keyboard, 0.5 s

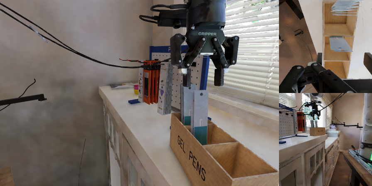R 136 70 318, 1 99 -16, 99 2 16, 71. Camera 272, 0 27 96, 100 0 0

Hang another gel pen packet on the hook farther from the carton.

> f14 s3 x1
